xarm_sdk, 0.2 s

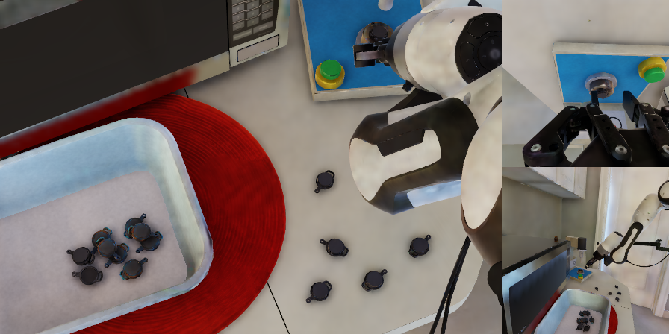R 706 -278 94, 59 -10 -80, 17 98 0, 37. Camera 162 90 954, 45 -14 -88, -31 -95 0
arm.set_servo_cartesian([705.8, -278.0, 94.0, 179.6, 37.1, 169.8])
arm.set_gripper_position(360)

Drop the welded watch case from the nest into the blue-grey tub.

arm.set_servo_cartesian([716.3, -282.4, 91.3, 180.1, 39.7, 172.0])
arm.set_gripper_position(358)
